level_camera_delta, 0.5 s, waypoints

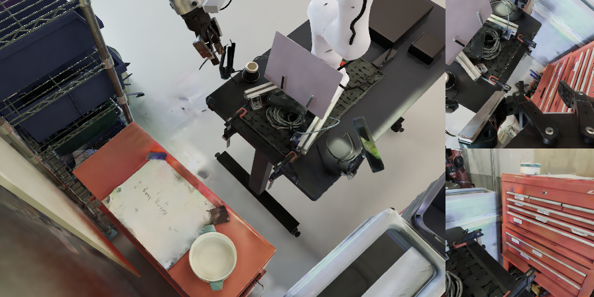R -12 877 750, 45 82 -35, -27 -26 -93, 52. Camera 1030, 0 89 45, 100 0 0

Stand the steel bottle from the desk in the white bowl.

R537522681487562487510
